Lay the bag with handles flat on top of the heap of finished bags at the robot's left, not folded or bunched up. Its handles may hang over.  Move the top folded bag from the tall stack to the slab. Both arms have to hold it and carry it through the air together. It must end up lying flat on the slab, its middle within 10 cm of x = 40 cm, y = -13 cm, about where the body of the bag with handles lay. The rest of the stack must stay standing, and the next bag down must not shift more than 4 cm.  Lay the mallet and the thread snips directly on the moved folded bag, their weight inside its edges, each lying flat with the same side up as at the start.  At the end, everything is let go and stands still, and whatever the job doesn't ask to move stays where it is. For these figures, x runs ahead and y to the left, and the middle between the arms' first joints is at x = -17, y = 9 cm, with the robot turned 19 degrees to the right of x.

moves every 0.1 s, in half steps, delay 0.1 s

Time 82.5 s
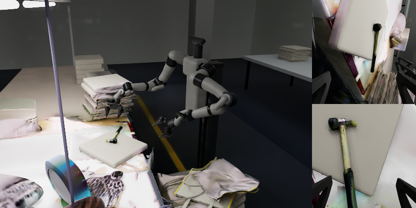C520 R421694713476576440407499536089e512648780 L502698666412546508454411503090e608629630

R470574645476578506500e591578491
R495590681483584505500e599572491
R524598707493584502500e603562491
R555598712501580498500e601550492
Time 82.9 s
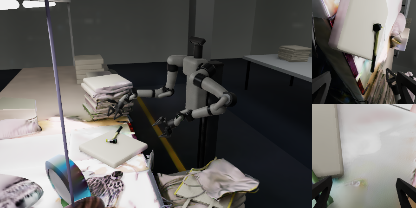C520 R416708745440566454441503581089e530662779 L502698666412546508454411503090e608629630

R572584693503568497500e590536492
R570560651505552498500e571524492
R549536594505532498500e543514494
R515506533502512501500e517504495
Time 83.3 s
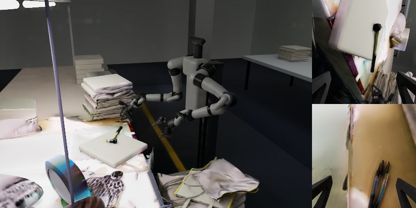C520 R429724782429569486481501598089e546670778 L502698666412546508454411503090e608629630

R495490502
R493488502
R494492504
R495494502
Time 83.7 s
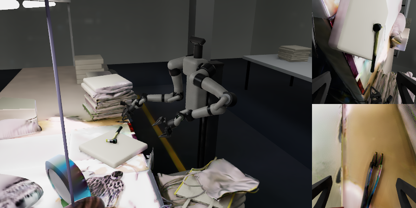C520 R431725783429569487484501599089e547670777 L502698666412546508454411503090e608629630

R494494504
R495494502
R497496503
R499498504
R499498504
hold
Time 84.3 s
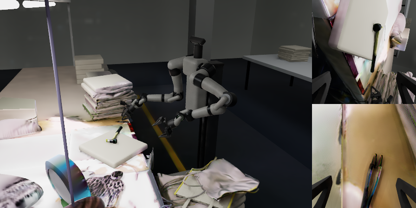C520 R430724783428569488484501599089e547670777 L502698666412546508454411503090e608629630

hold
hold
R499502502500500500477
R499506504500500500477
R499510504500500500487
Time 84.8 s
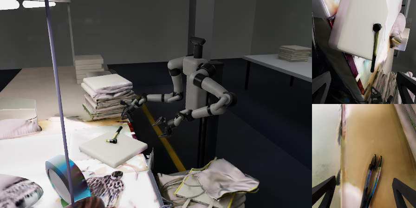C520 R430724783428568488484501599072e547670777 L502698666412546508454411503090e608629630

R500514506
R504518508
R504516508
R502514505501498498500
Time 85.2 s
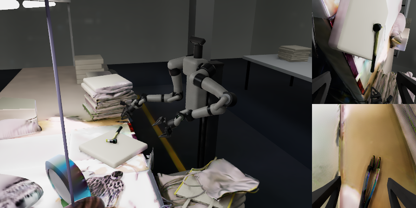C520 R429725784427567488484501599064e546670777 L502698666412546508454411503090e608629630

R502516505
R502516505
R502516505
R501510504
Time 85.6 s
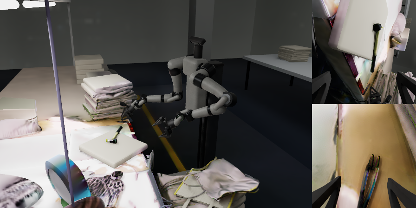C520 R429727785427567488484501599064e546670777 L502698666412546508454411503090e608629630

R502512505501496498493
R502512507501496498493
R504516508
R502516507
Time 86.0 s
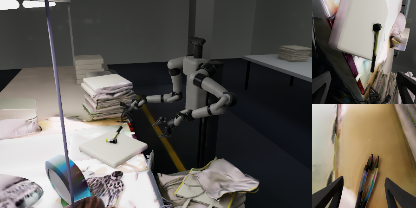C520 R428728785427567487483500599057e545669778 L502698666412546508454411503090e608629630

R502516507
R502514507
R502514507501496498500
R502514507
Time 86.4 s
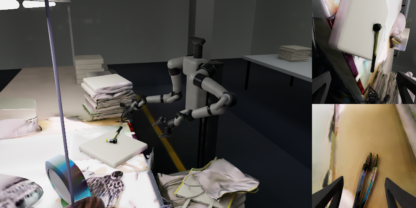C520 R428730786427567487483500598057e544669778 L502698666412546508454411503090e608629630

R504516508
R504516506
R502512505
R502512505
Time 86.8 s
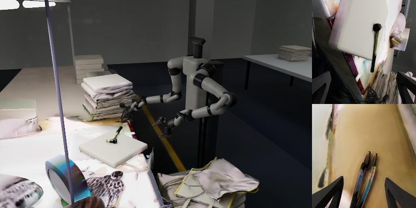C520 R428731787427567486482500598057e544669778 L502698666412546508454411503090e608629630

R503512503
R506516502
R506514502
R504514501
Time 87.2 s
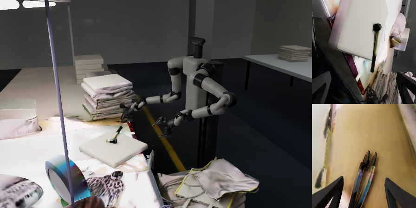C520 R428732787427567486482500598057e543669778 L502698666412546508454411503090e608629630

R502512501
R504514499
R504512499
R504514499
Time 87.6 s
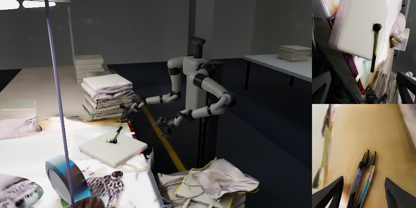C520 R428734788427567487482500598057e542668778 L502698666412546508454411503090e608629630

R504512499
R504512499
R504512499
R506514500
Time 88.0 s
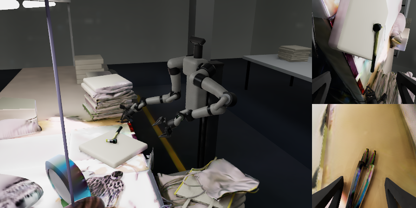C520 R427735788427567487482500598057e542668778 L502698666412546508454411503090e608629630

R504514499
R504512499
R506512500
R500500500500500500500
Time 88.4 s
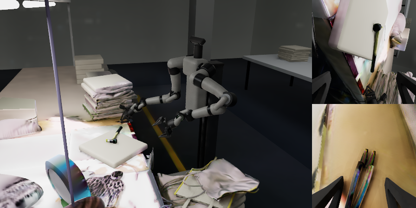C520 R427735788427567487482500598057e542668778 L502698666412546508454411503090e608629630

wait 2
R503504499
R508502496499498497500
R512500496499496496500
R510500497499498496495
R511506500499500496495
R508506501499500497490
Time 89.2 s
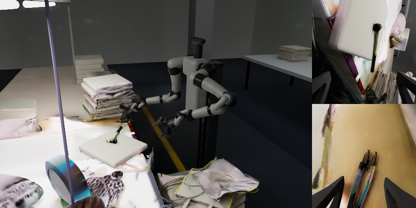C520 R427734787427567486481500598054e542668778 L502698666412546508454411503090e608629630

R504504499499498497490
R504504499501498498490
R506506500501500498490
R504504499498500499490
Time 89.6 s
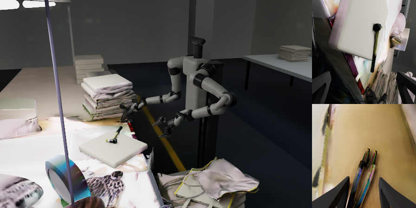C520 R428734787428568486481500598038e542668779 L502698666412546508454411503090e608629630

R503502499498500499490
R500502500500500500490
R501500498500500500490
R500500500500500500490
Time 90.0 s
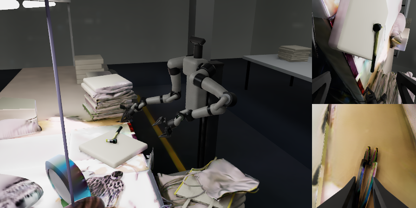C520 R428735787428568486481501598023e542668779 L502698666412546508454411503090e608629630

R500500500500500500490
R500500500500500500490
R500500500500500500495
R500502500500500500495
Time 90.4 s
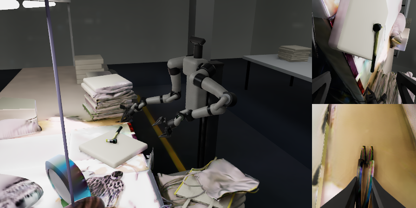C520 R428735787428568486481501598020e543669779 L502698666412546508454411503090e608629630

R510466478500500500495
R520432458500500500505
R516410438501496503500
R515416431501492503500
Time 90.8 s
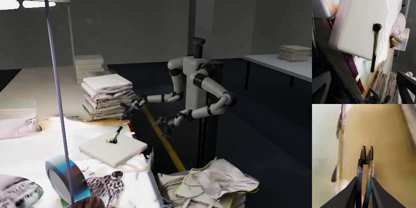C520 R430728784429568485480500598020e547670778 L502698666412546508454411503090e608629630

R515420425503486503500
R516426421504484501500
R516428416506482502500
R512426419507482505500
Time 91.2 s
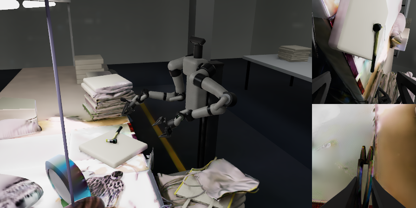C520 R434709765430568477470500595020e551671778 L502698666412546508454411503090e608629630

R508456454505490504500
R501486492
R498500512
R498500510
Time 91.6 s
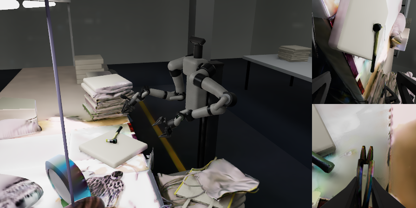C520 R435701755430566473463498593020e551671779 L502698666412546508454411503090e608629630

R498502510
R499502508
R500502506
hold
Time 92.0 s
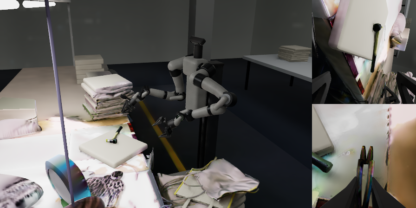C520 R435701756430566474463497593020e551671779 L502698666412546508454411503090e608629630

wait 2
R495502490e494500498
R488506457498494499500e483498494
R479510405494482500500e466494488
R472508360490474503500e449490481
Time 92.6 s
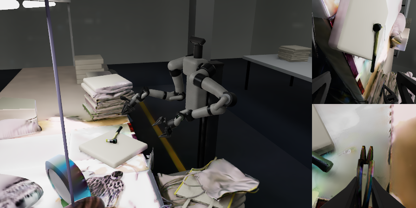C520 R434704751432568473461498592020e549670778 L502698666412546508454411503090e608629630

R473506335492472505500e438486477
R486504312493468506500e431480475
R501502300495462507500e426474471
R516502306499462508500e424468468
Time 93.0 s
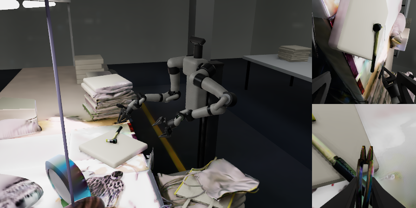C520 R432709718438566457442499582020e538667774 L502698666412546508454411503090e608629630

R530504324505462508500e429462468
R543508348509464510500e434460470
R545512378512466513500e442460472
R541516411512472513500e451462478
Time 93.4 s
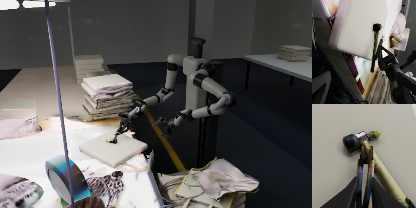C520 R440712687447566446425493565020e526661769 L502698666412546508454411503090e608629630

R535516438512478513500e460466481
R523508460509482510500e469472485
R512500474504490506500e480482491
R501492485e491492495
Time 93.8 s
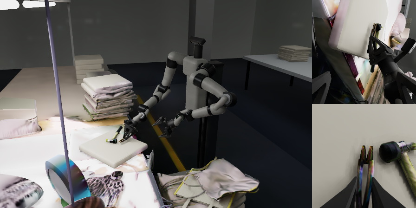C520 R448718674452567444415480550020e518655766 L502698666412546508454411503090e608629630

R500490487
R502492488
R504492489
R504494489
R504494489
R503494491
